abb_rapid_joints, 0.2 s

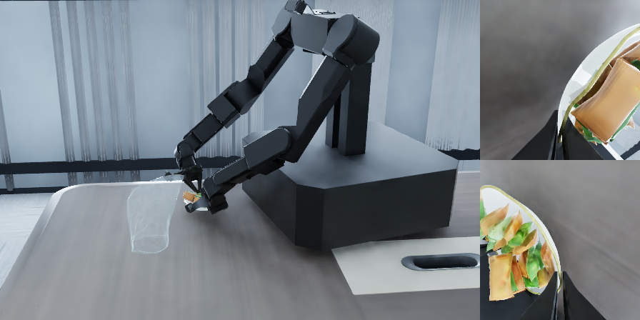R joints -26 27 41 -34 -79 25 68, 365 -250 48, -18 59 -78, 2 -79 -61, 5. L joints 31 4 -65 33 96 9 -50, 345 -108 41, -21 -66 -72, 18 -75 64, 4. Camera 896 1689 906, -32 -88 -34, -94 34 0
T_ROB_R: MoveAbsJ [-26.3,26.7,41.3,-34.4,-78.5,25.0,68.4], vmax, fine, tool0;
T_ROB_R: g_MoveTo 5.3;
T_ROB_L: MoveAbsJ [31.4,4.4,-64.6,32.5,96.0,9.3,-49.6], vmax, fine, tool0;
T_ROB_L: g_MoveTo 4.4;

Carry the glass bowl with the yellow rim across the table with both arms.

T_ROB_R: MoveAbsJ [-25.8,28.0,40.5,-43.9,-79.7,18.7,71.0], vmax, fine, tool0;
T_ROB_R: g_MoveTo 0.0;
T_ROB_L: MoveAbsJ [31.3,-1.2,-63.7,44.5,97.0,15.1,-50.3], vmax, fine, tool0;
T_ROB_L: g_MoveTo 0.0;
